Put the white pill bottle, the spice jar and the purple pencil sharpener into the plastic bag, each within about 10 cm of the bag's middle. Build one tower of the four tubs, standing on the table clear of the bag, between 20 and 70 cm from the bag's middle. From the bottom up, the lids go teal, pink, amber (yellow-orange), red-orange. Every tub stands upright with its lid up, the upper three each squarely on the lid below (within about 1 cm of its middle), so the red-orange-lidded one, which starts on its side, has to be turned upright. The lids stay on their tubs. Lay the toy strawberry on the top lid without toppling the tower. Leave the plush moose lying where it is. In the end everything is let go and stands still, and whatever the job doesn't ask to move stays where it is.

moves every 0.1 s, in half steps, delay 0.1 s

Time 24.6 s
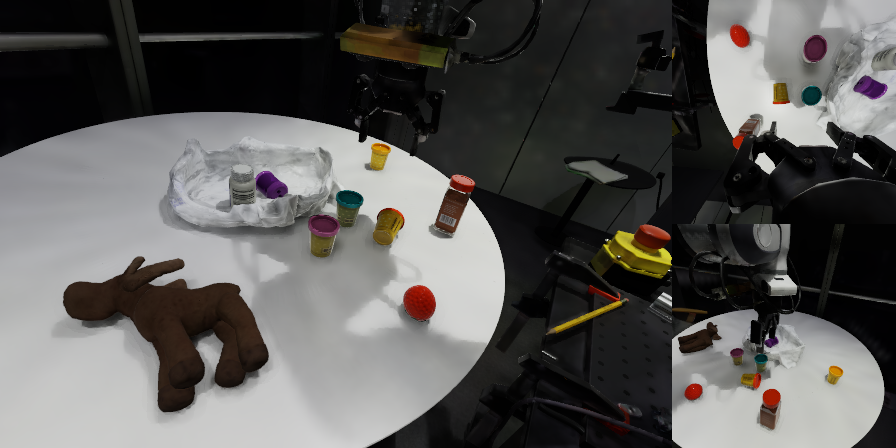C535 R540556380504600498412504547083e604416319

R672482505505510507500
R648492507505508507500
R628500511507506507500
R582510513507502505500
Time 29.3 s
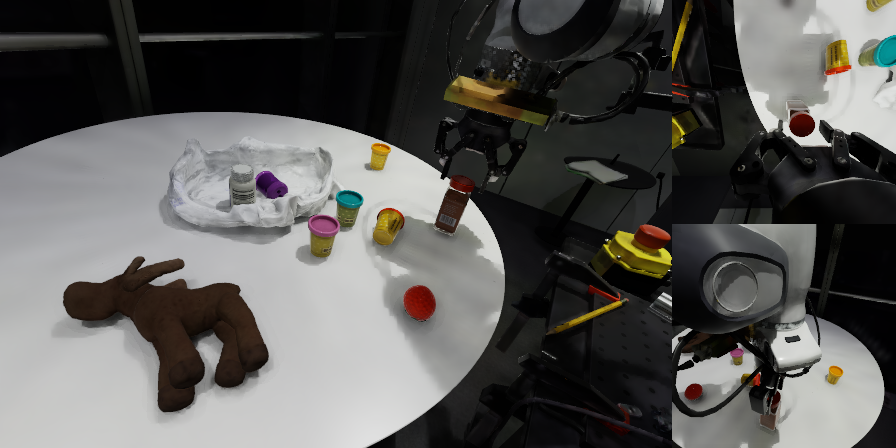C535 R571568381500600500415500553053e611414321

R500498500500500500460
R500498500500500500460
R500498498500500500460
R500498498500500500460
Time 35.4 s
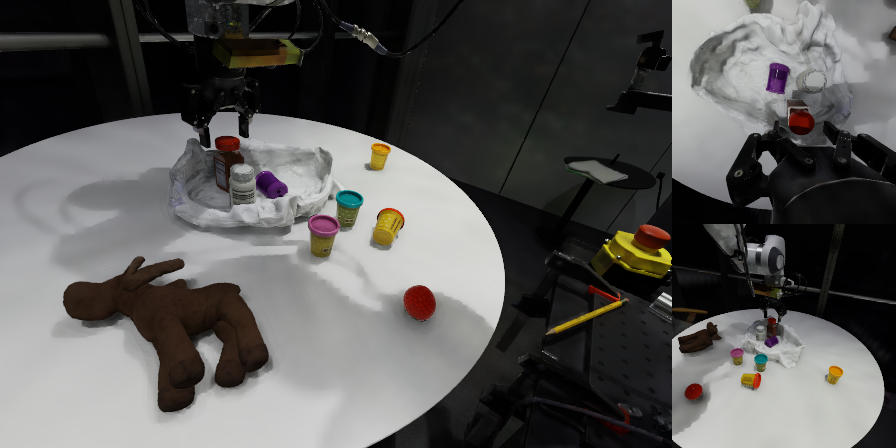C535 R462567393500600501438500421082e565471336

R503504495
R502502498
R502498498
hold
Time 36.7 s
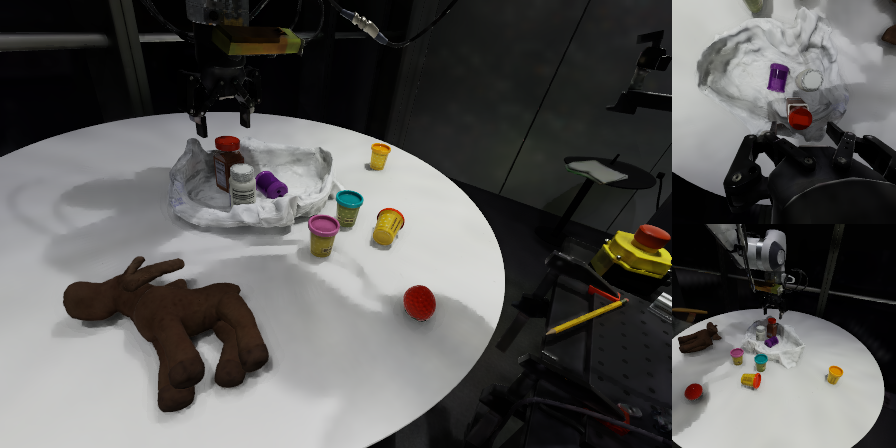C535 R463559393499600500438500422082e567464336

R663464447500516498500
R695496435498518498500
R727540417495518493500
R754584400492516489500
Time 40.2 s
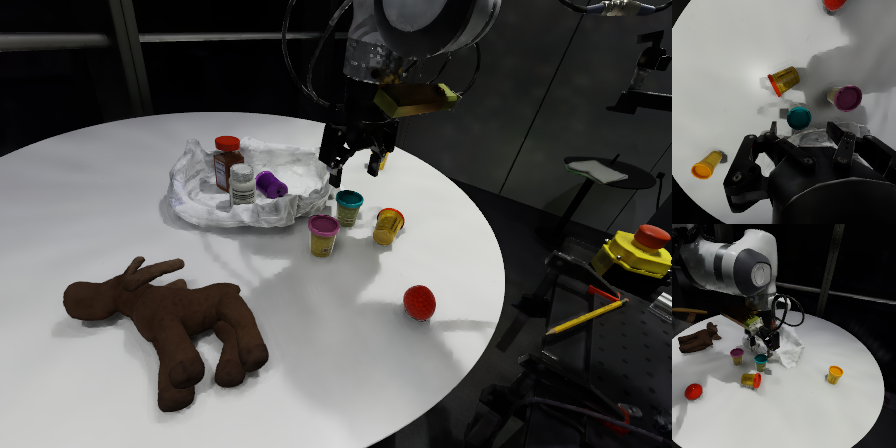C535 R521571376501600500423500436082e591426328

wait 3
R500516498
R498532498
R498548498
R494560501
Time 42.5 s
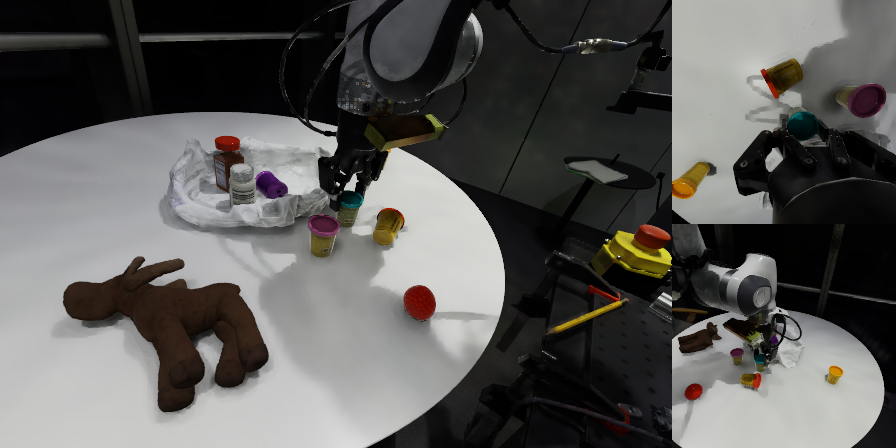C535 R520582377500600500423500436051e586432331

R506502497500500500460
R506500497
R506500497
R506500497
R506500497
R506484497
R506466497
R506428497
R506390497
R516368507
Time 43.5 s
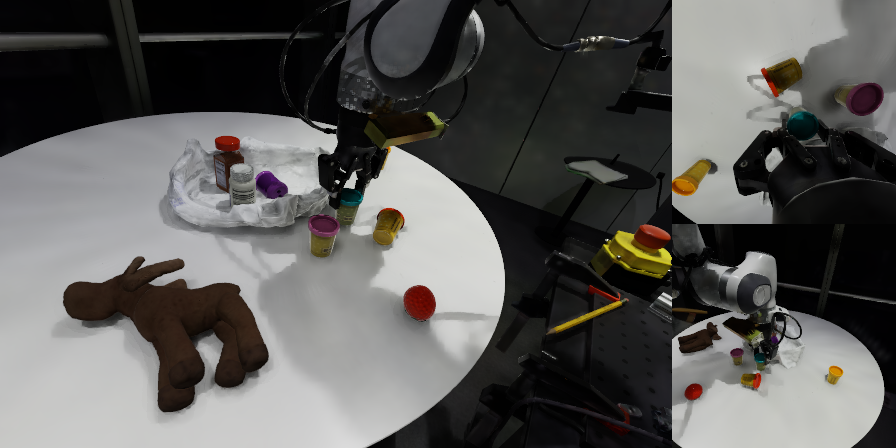C535 R519580377499600500423500436051e587431331

R528362517497502496490
R548398542497508496490
R565438565495512497490
R581492595495516497490
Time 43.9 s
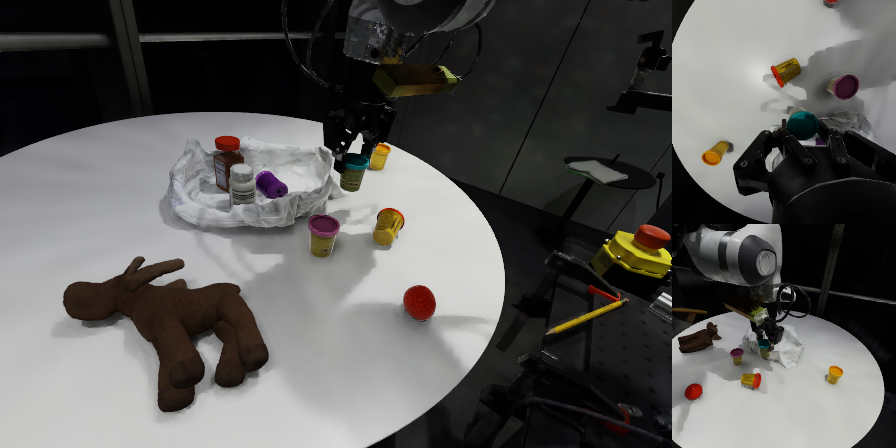C535 R522563383499600502421501439051e594424328

R588532612493518497490
R586554622494518499490
R575566628494516501490
R554568618496512503490
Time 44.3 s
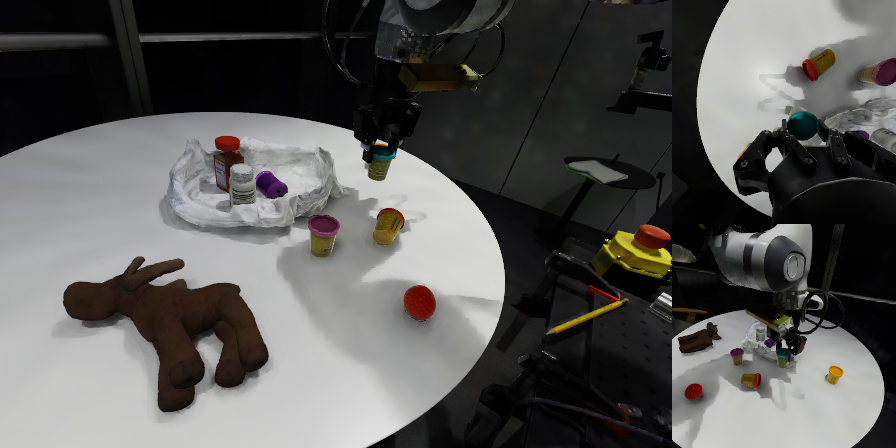C535 R538568400502600501414502448051e596426333

R538564605496510503490
R517556572497506505490
R500550545497504505490
R490540522497502505490
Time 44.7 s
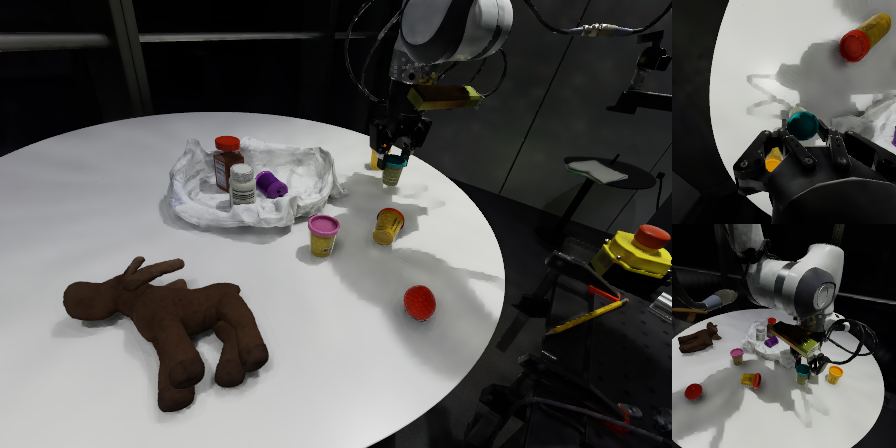C535 R545577412502600501411502454051e595433341

R486534511
R483520509
R483508509
R483500509497498505490
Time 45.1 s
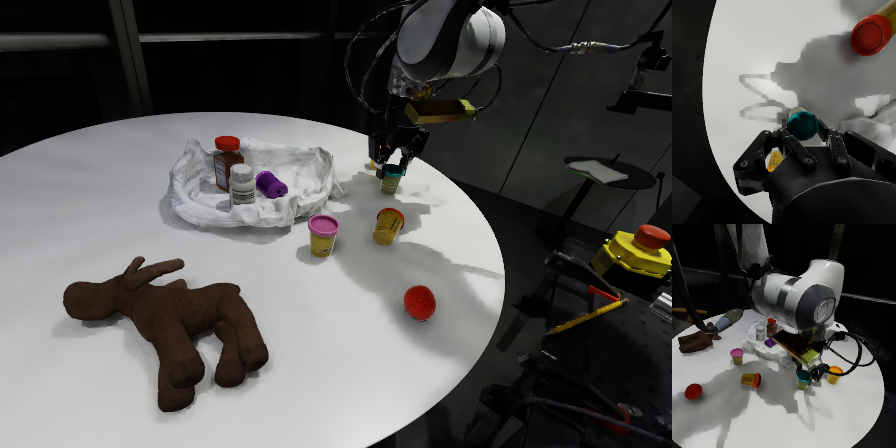C535 R546582412502600501411502454051e593436344

R483498509497498505490
R485498507497498505490
R487498506
R493500503
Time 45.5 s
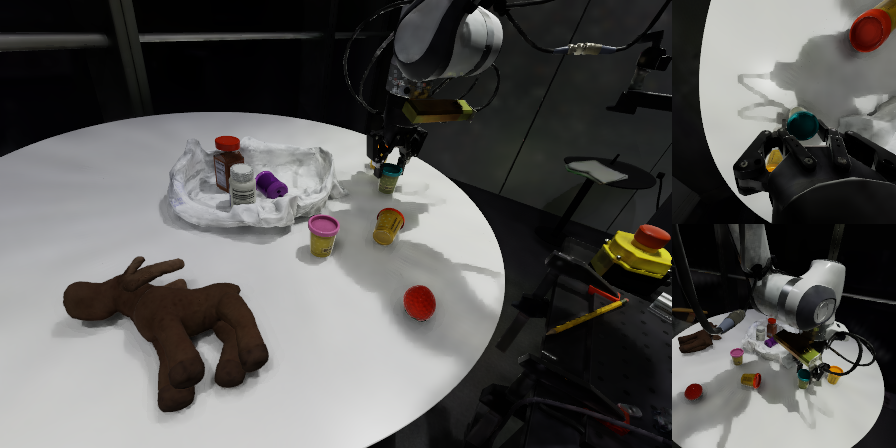C535 R544582413501600501411501454051e593436344

hold
hold
R504498497
R504498497
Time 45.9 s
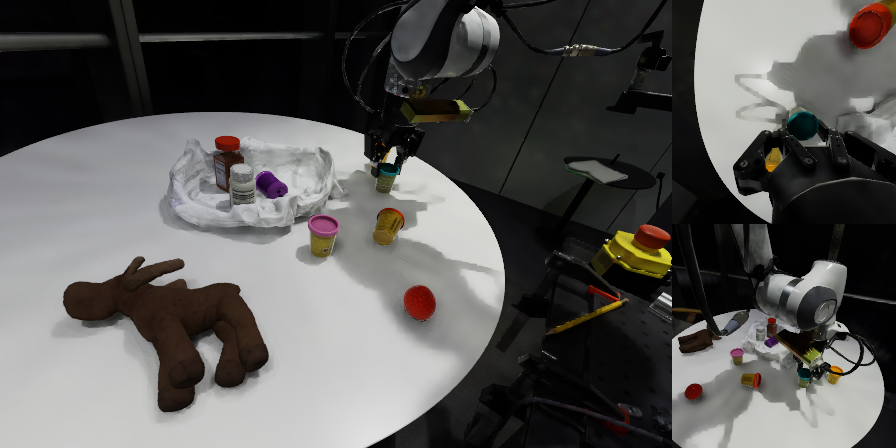C535 R543582414500600500412500453051e593437345

R501498496
R501498496
hold
hold
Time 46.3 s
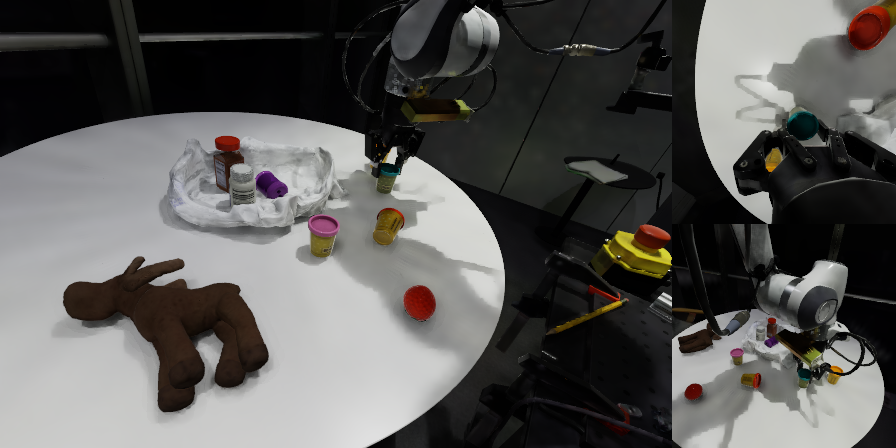C535 R543582413500600499412500453051e593437345

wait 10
R502498500500500500532
R502498500500500500532
R502498500500500500532
R502498500500500500525
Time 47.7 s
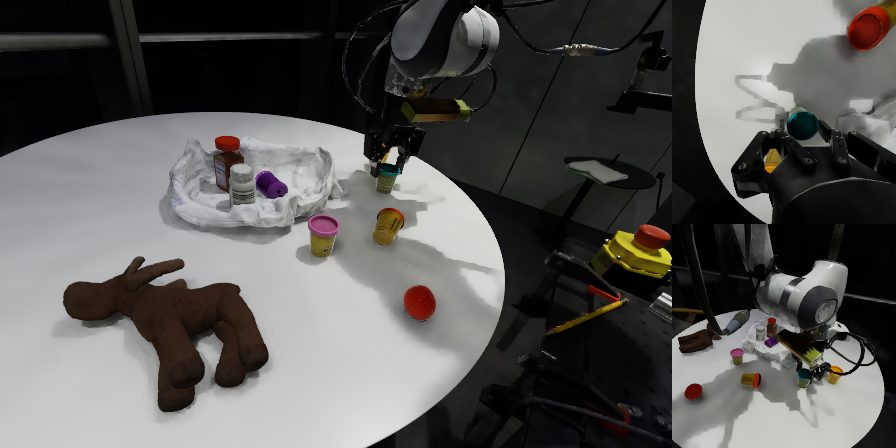C535 R543582413500600499412500453061e593437345

R502498500500500500517
R502500498500500500509
hold
hold
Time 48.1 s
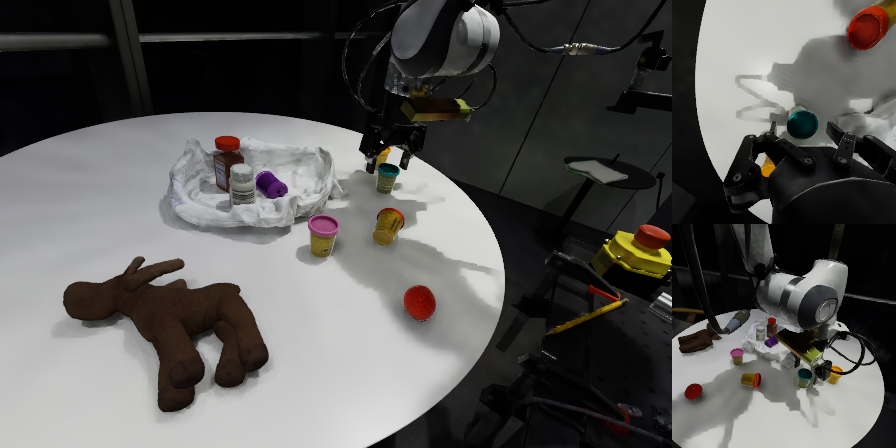C535 R543582414500600500412500453083e593437345

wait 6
R500482500
R500464498
R490430481500498500500
R481404463500496500500
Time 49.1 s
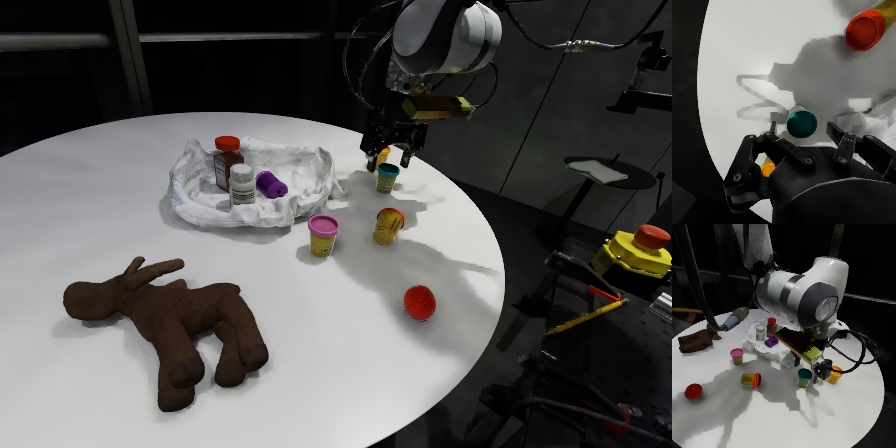C535 R543579413500600500412499453083e595434342

R459400420500478498500
R440406383500462498500
R426436353502452498500
R423464339502448498500
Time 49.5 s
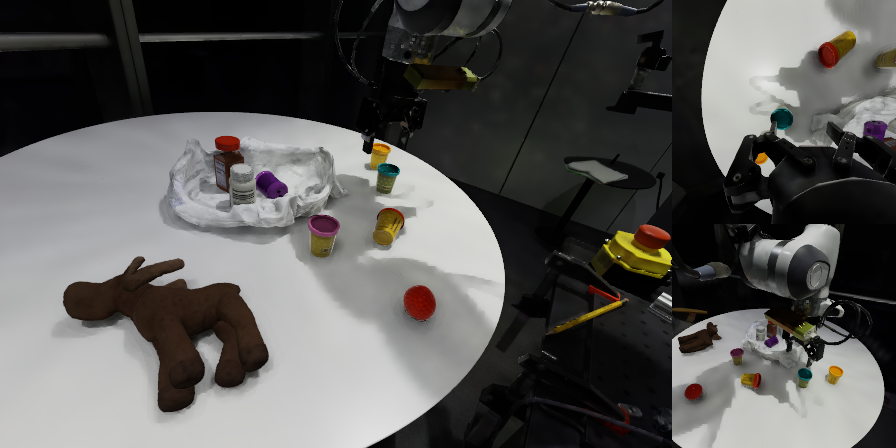C535 R534565401499600499418498442083e597427334

R425492337502454498500
R426508341504458497500
R424518351504460499500
R419522358506462501500
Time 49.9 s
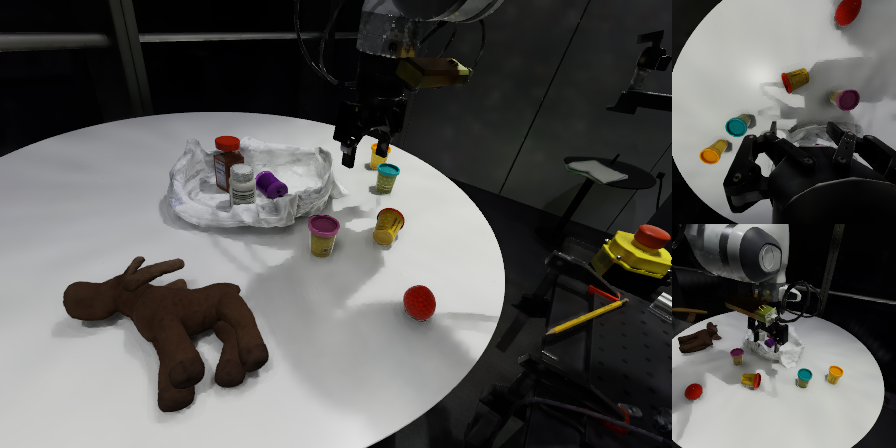C535 R522564374501600497434498425083e595422325

R424528378506462501500
R430532395507460503500
R447536433505468503500
R459542465505476503500
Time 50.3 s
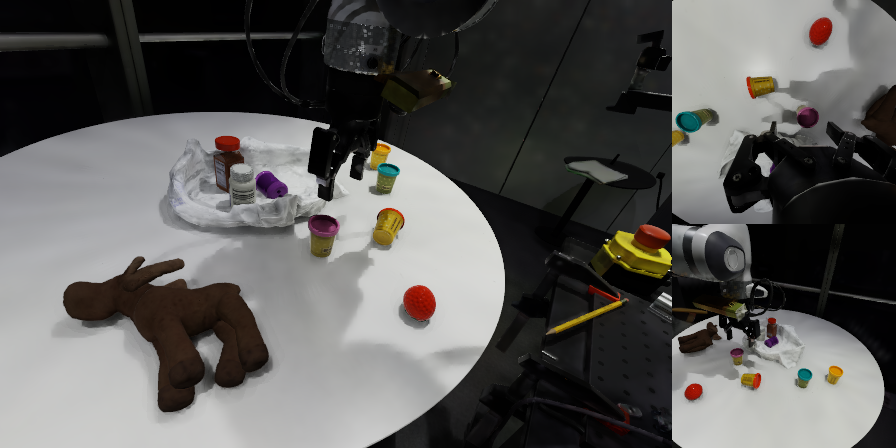C535 R513566354502600498450499413083e592423321

R472538493505484503500
R479530510505490503500
R480522514503494504500
R480516514503494504500
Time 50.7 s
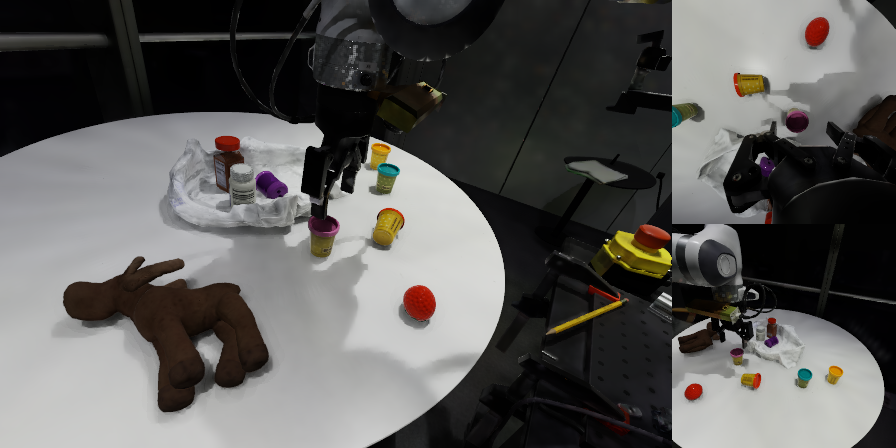C535 R512569352502600498454499411083e590424321

R478512514503496504500
R478512514503496504500
R482512513
R486512511
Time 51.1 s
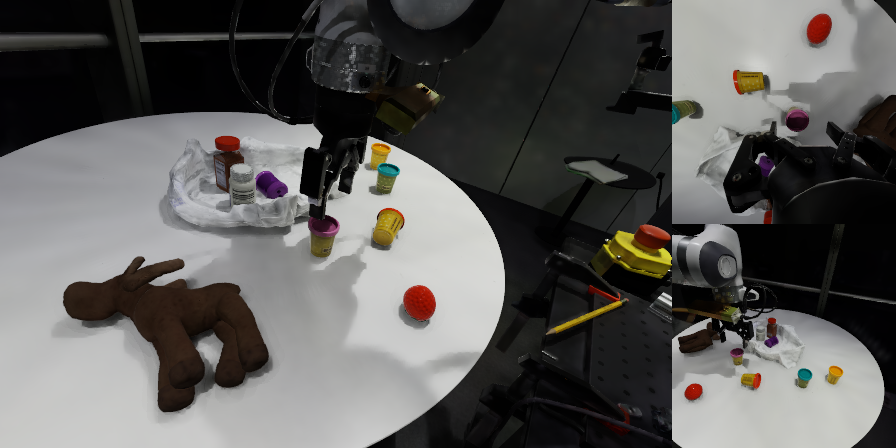C535 R511570352501600499455500411083e590424321

R491508508
R494504503
hold
hold
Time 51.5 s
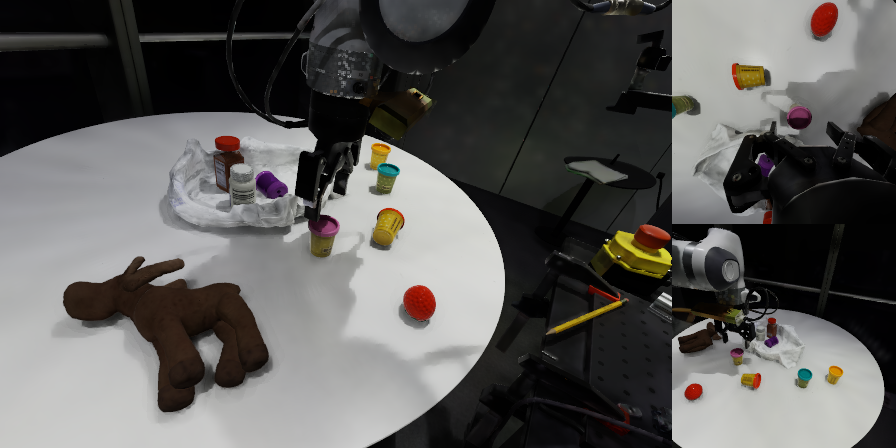C535 R510571354501600499456500410083e588426322

R502496498
R504496497
R503496495
R503496495
R504496497
R504496497
R504496497
R504496497
R504496499
R504496499
R504496499
R504498499
R506498499
R506500497
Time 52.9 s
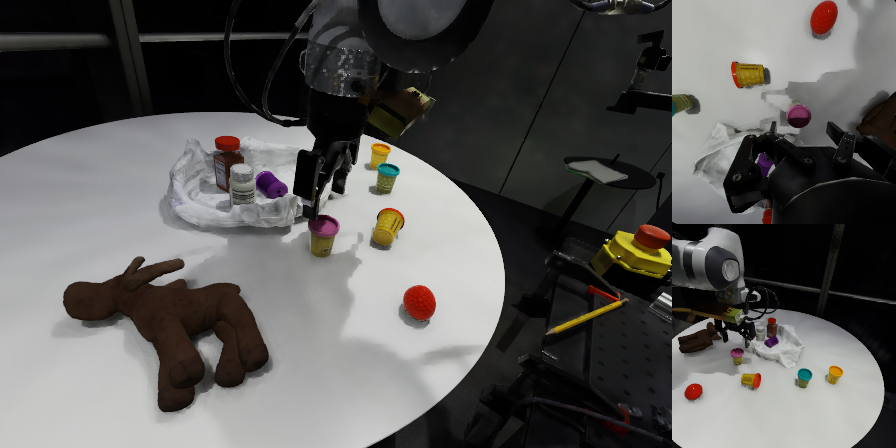C535 R509571354500600499456500410083e588426322

R506500497
hold
hold
hold
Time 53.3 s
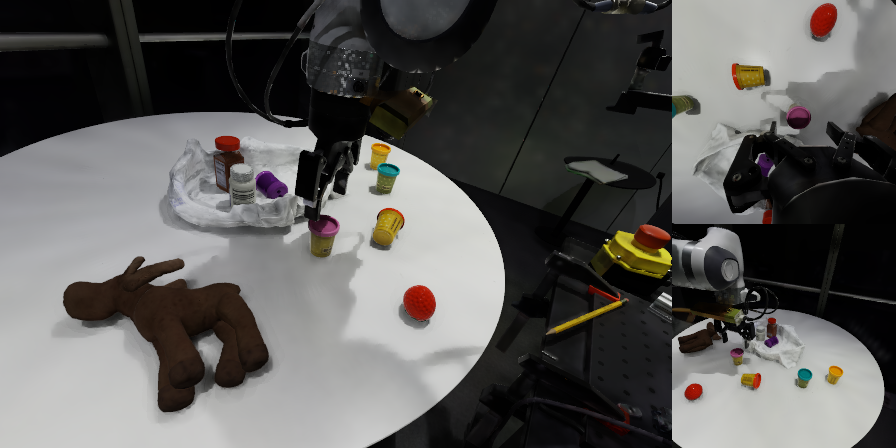C535 R510571353500600499456500410083e588426322

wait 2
R502516500
R502532500
R502550500
R498566500
R493570503
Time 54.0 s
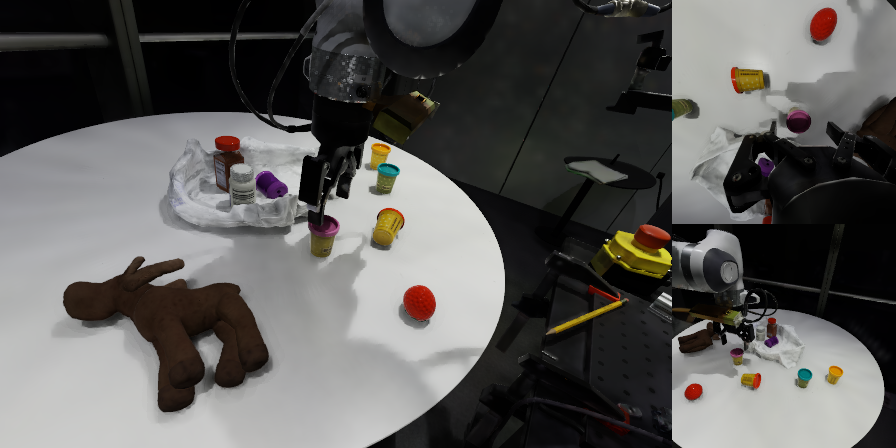C535 R512574352502600499456499410083e587426323

R491568506
R487550508
R483534509
R481520510
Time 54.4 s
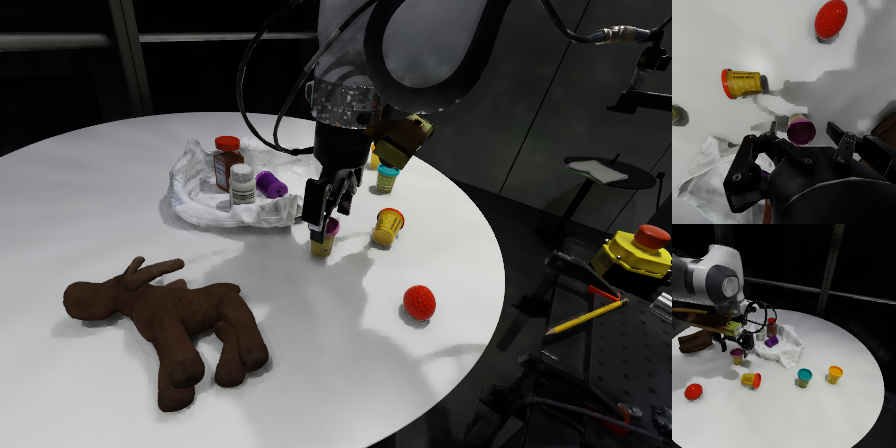C535 R513580352502600498456499410083e585429325

R479514510505502503500
R479514510505502503500
R483514507
R489514504502500502460
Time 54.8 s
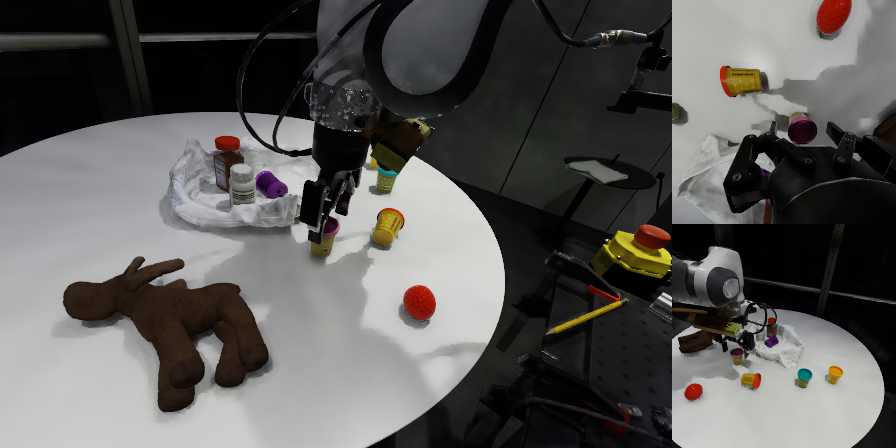C535 R511581353501600499456500410083e584430325

R493510503500500500460
R496506503500500500460
R498500502500500500460
R502498502500500500460
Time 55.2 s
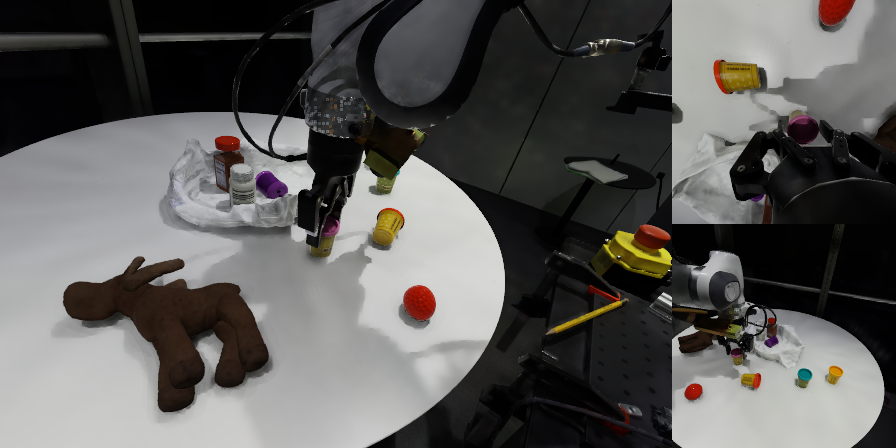C535 R510583353500600500456500410054e582432325

R502496500500500500460
R504496499500500500460
R504496497500500500460
R504496497500500500460
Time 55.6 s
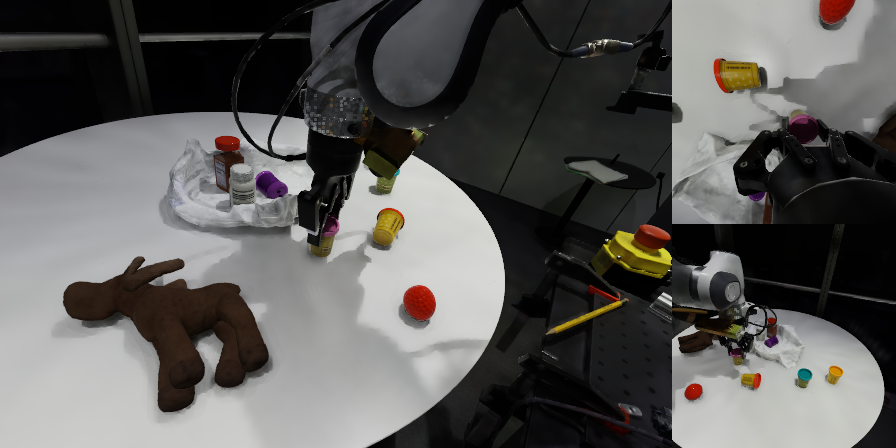C535 R510583353500600500456500410051e582432325

R504496497
R504496497
R504496497
R504496497
R507482503
R507466507500502500490
R520440529500508500490
R535418548500514500490
R557400579498520498490
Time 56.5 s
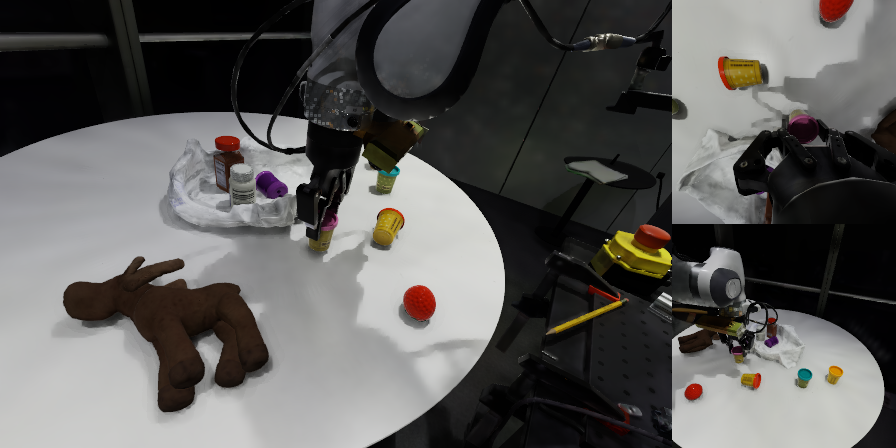C535 R510578357499600501454501411051e585429325

R573390596497522496490
R584392611495524497490
R586398614493522497490
R589416618494522499490
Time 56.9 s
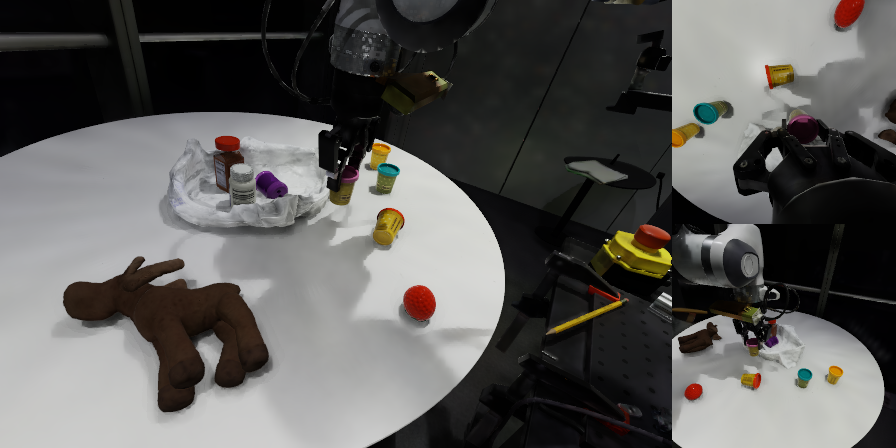C535 R518565372500600503444502417051e593424325

R585432620494524499490
R582456625492524499490
R577476628492524499490
R570500625492522501490
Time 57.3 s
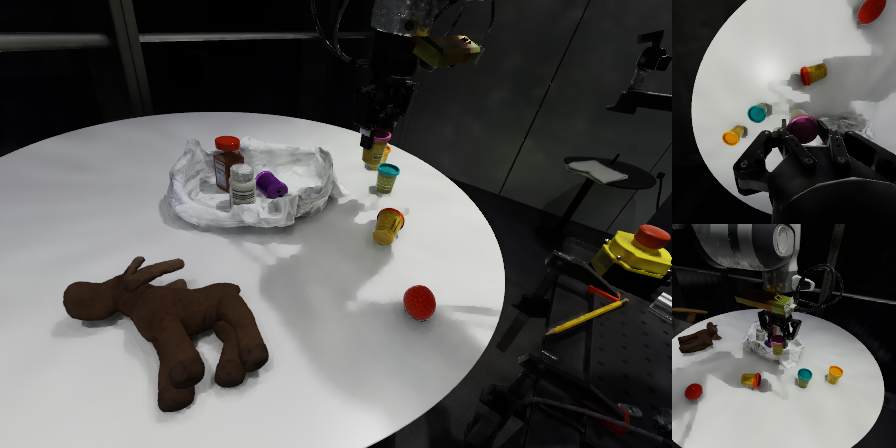C535 R533555395501600504431503428051e601420327

R563522620492520501490
R543550592490516502490
R529568568490510502490
R509570537490504502490
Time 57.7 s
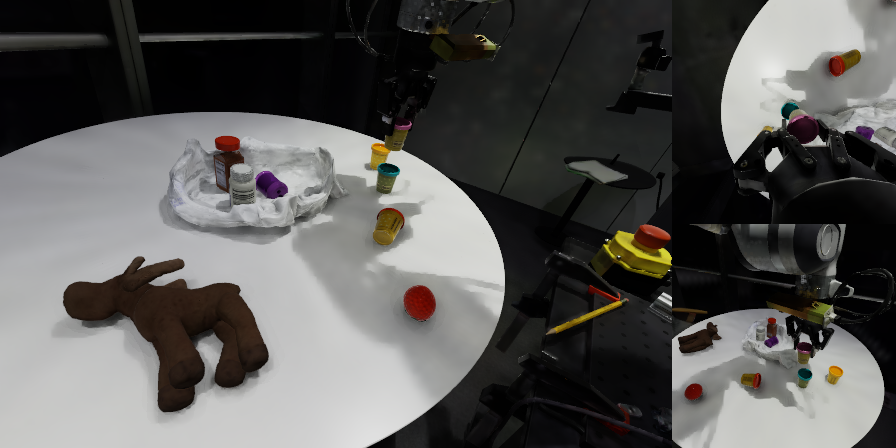C535 R544558411501600503423503436051e602423333

R493562520493500503490
R486542513495498505490
R483524509497496505490
R483510509497496505490
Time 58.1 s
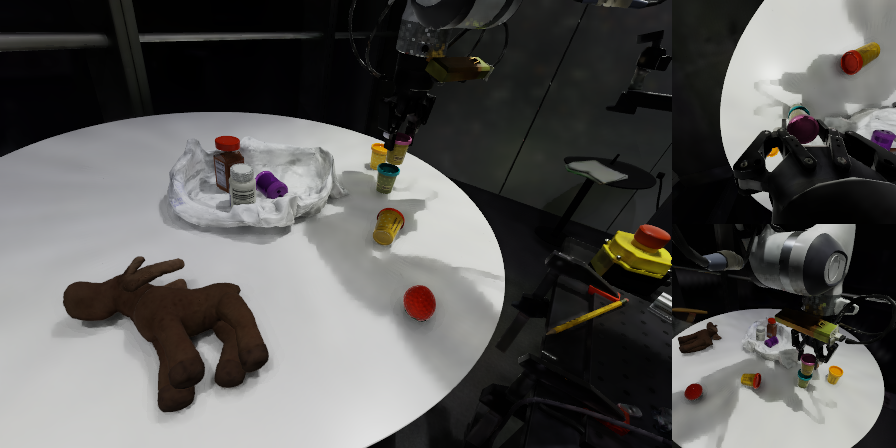C535 R546565412502600501422503437051e600427337

R483504509497496505490
R485504507497496505490
R487504505497496505490
R489506504
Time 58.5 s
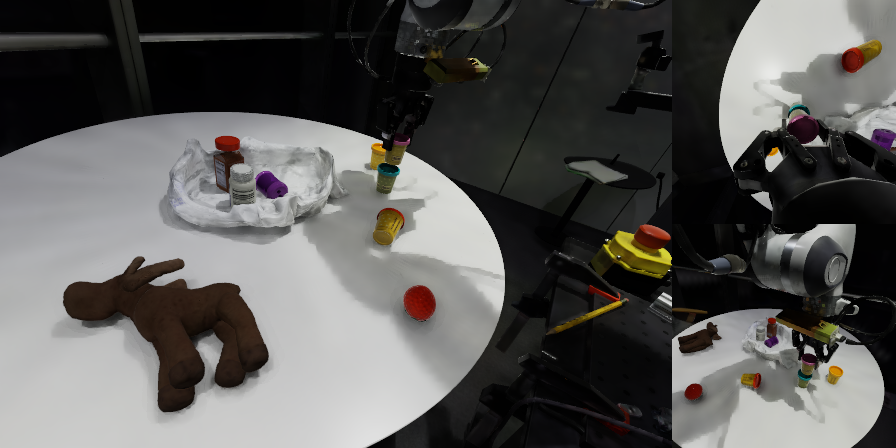C535 R545565413501600501423502437051e599427338

R492506501
R496504501
hold
hold
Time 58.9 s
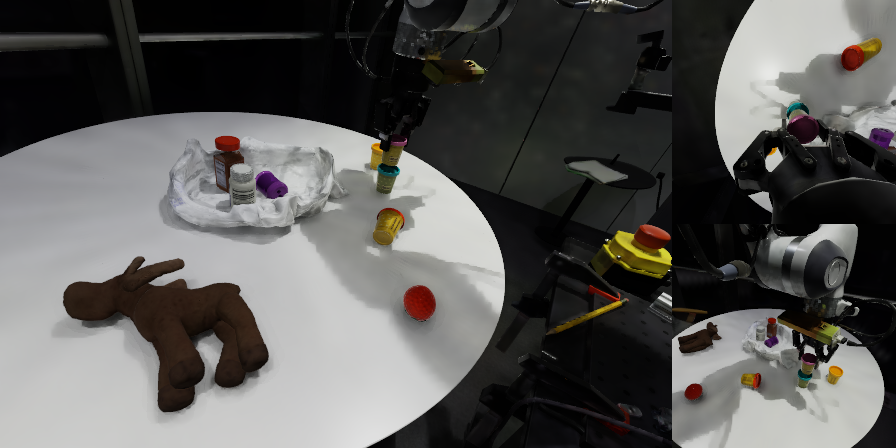C535 R544566413500600500423500436051e599428339

hold
hold
hold
hold
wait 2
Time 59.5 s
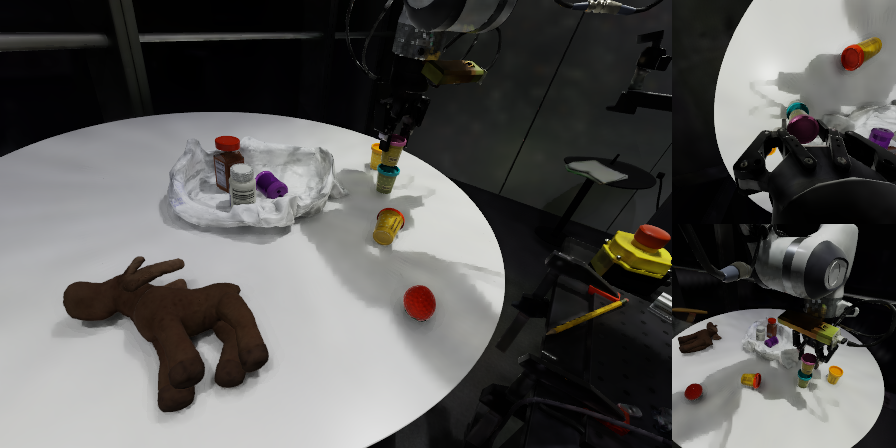C535 R544566413500600500423500436051e599428339

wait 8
R503506495
R506516491
R506516491
R507516493
R503512495
R502510500
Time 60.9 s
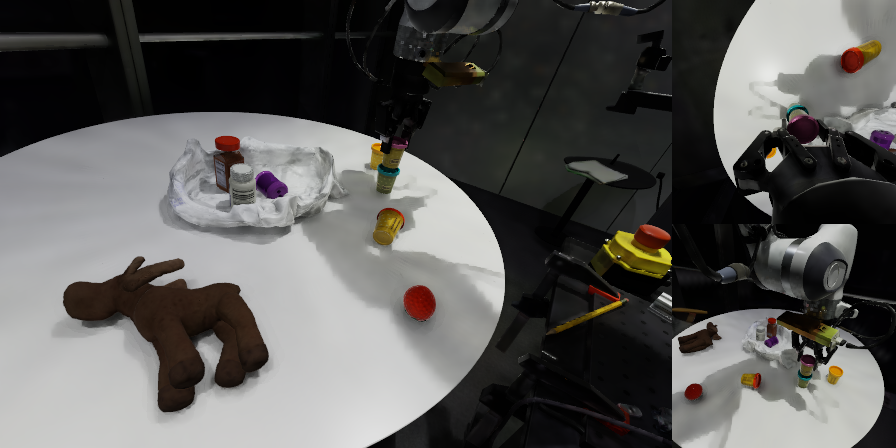C535 R544567412501600499423500436051e599428339

R500508500
R500508500
R500508500
R498508502
R497506505
R497504505
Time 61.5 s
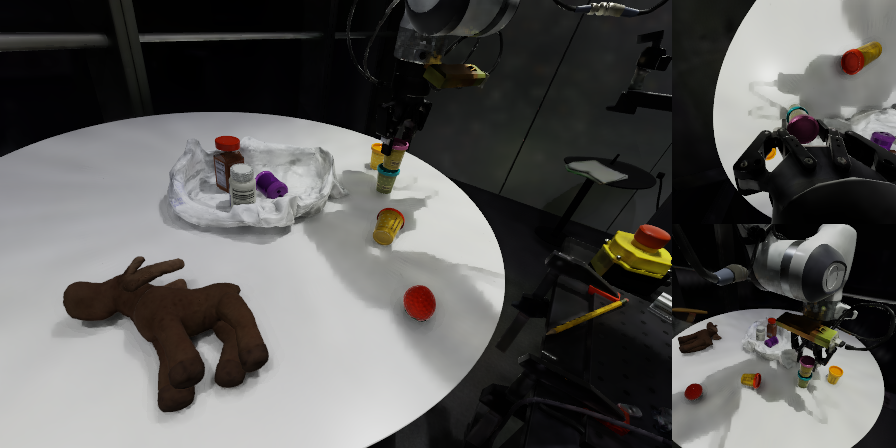C535 R545568412501600499423500436051e599428339

R498504502500500500532
R498504502500500500532
R498502502500500500532
R498502502500500500525
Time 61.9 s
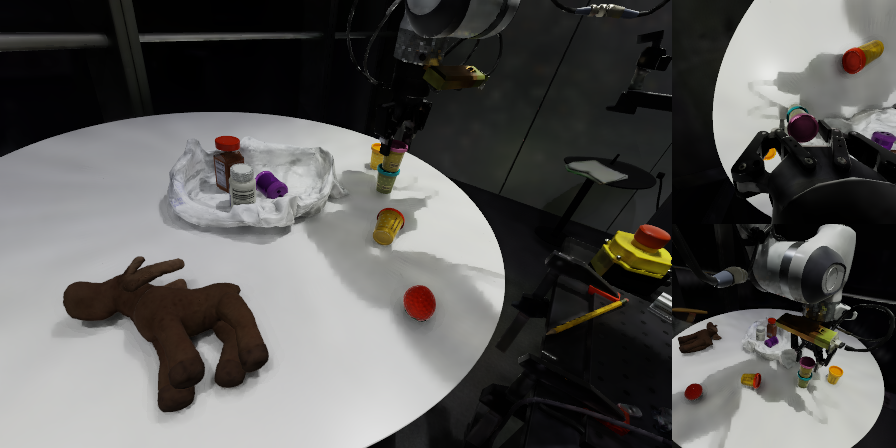C535 R545568412500600500423500436066e599428339

R498502502500500500517
R498502500500500500509
R498500502
R498500502
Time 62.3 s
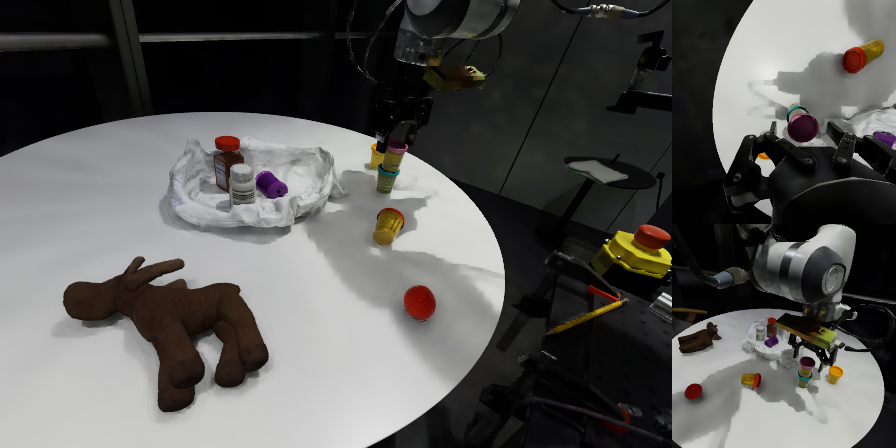C535 R544568412500600500423500436083e599428339

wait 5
R500484502
R500468500
R501434508
R505404513
R507392535
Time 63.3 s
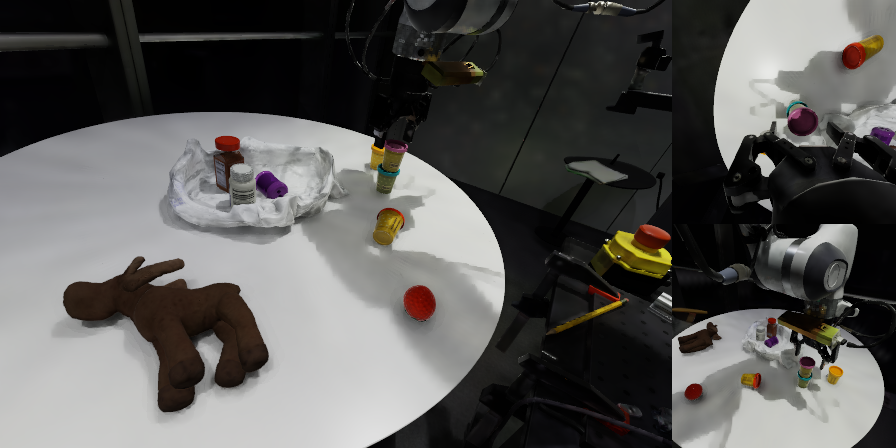C535 R543564415499600501423500436083e600428339

R510390555
R510430575
R511472590
R508536596495498497500
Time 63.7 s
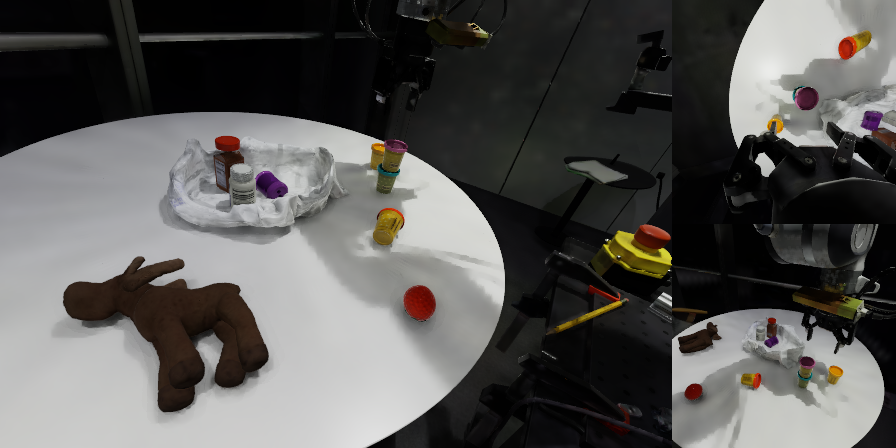C535 R543550425498600502423500436083e601428339

R503586601495498495500
R498612588495498495500
R495618572495498497500
R491594550
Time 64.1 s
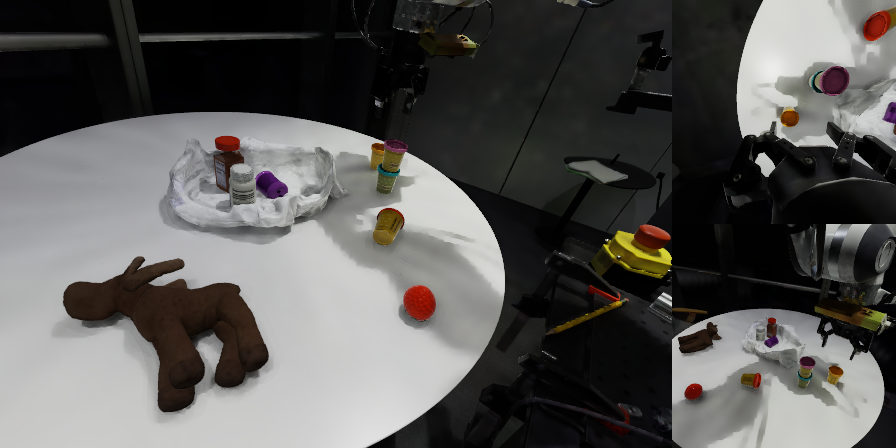C535 R545563437500600501423501436083e599436348

R488566535
R490532522
R490508514
R493494507
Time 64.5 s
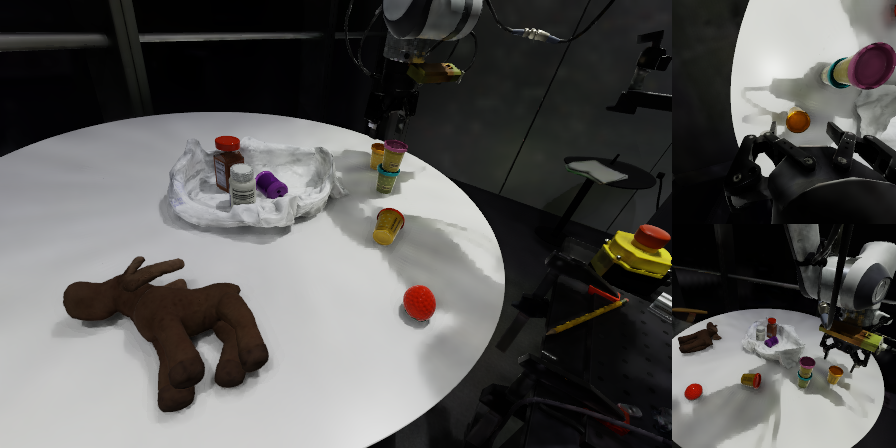C535 R544572441501600500423500436083e596445353

R495490505
R496492503
R498494500
hold
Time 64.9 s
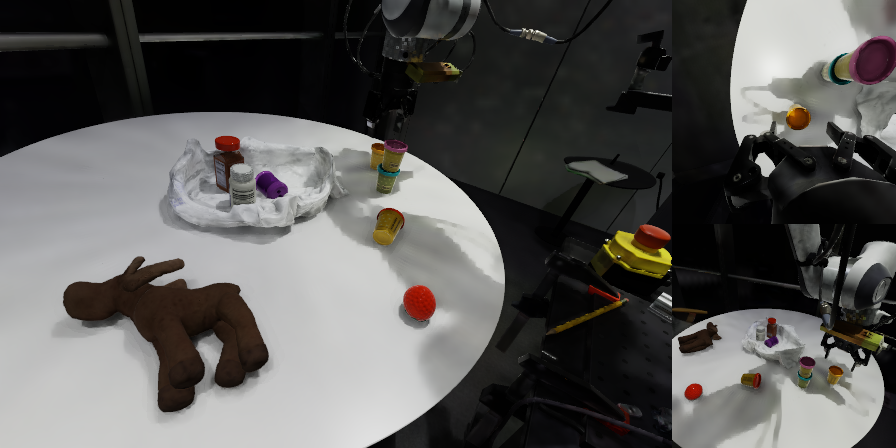C535 R543571442500600501423500436083e596445354

hold
R504498497
R504498497
R503498495
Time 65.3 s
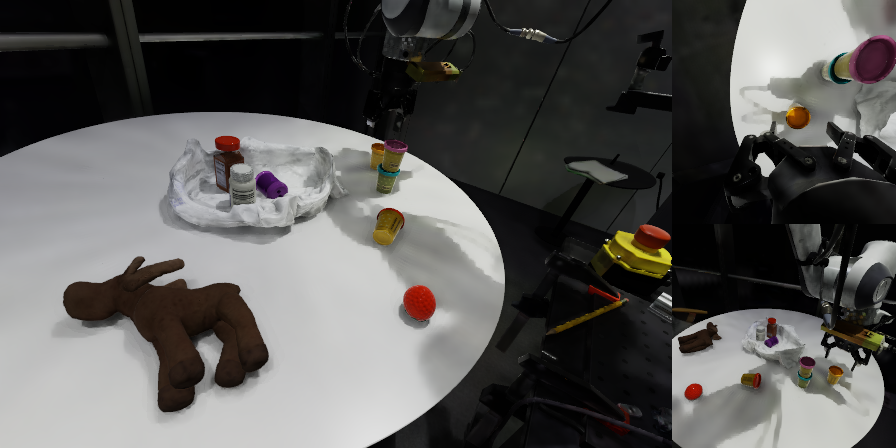C535 R543571442499600501423500436083e596445354

R501500496
R501500496
R501498496
hold
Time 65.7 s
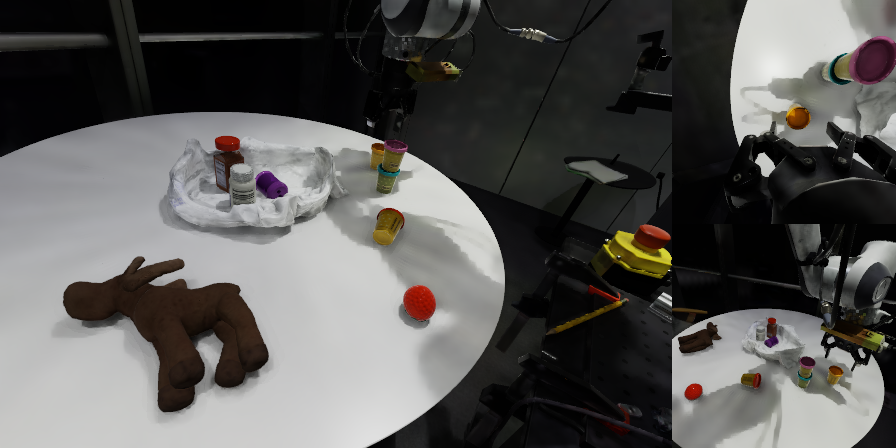C535 R543571442500600500424500435083e595445353

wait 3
R500514500
R500530502
R500548502
R500564502
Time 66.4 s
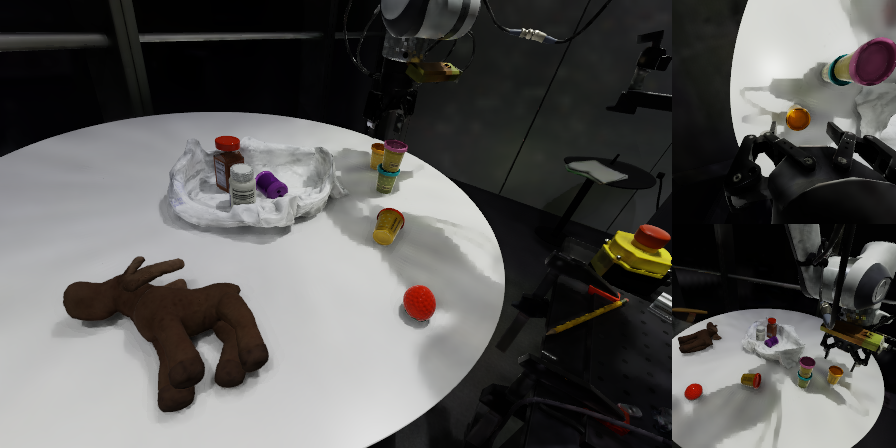C535 R544573441501600499424500436083e595446354

R499566506
R494562511
R491544516
R491528518
